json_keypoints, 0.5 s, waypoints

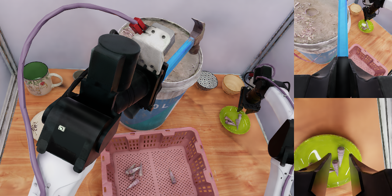R 504 -453 49, 31 -22 -92, -35 -93 11, 33. L 311 78 480, 68 -66 -32, -67 -73 10, 21. Camera 6 193 867, 56 -19 -81, -10 -98 16
{"right": {"points": [466.4, -426.9, 159.7, 513.1, -428.6, 46.0, 494.7, -478.3, 51.7]}, "left": {"points": [230.1, 158.0, 518.7, 297.7, 63.5, 482.1, 325.0, 93.4, 478.2]}}

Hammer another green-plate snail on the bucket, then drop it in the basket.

{"right": {"points": [465.3, -428.1, 139.1, 509.5, -427.3, 24.4, 491.6, -477.6, 29.7]}, "left": {"points": [230.1, 158.0, 518.5, 304.6, 71.1, 481.1, 318.1, 85.8, 479.2]}}
